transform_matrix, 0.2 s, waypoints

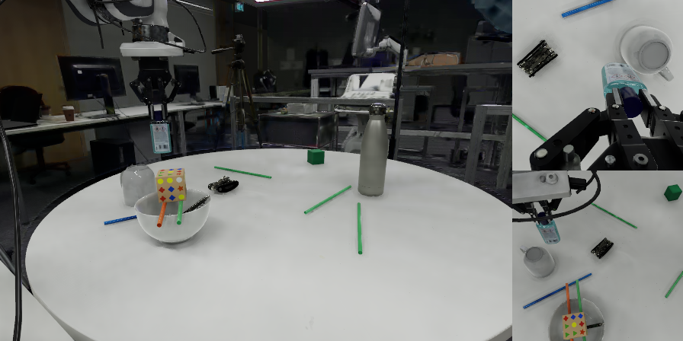R 557 185 235, -1 0 -100, -76 65 0, 23. Camera 54 -564 326, 74 61 -28, 63 -78 -2
matrix: -0.648 -0.762 -0.008 0.557 -0.762 0.648 -0.005 0.185 0.009 0.003 -1.000 0.235; gripper: 0.023

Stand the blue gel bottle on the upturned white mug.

matrix: -0.659 -0.752 -0.002 0.502 -0.752 0.659 0.002 0.208 0.000 0.003 -1.000 0.238; gripper: 0.000
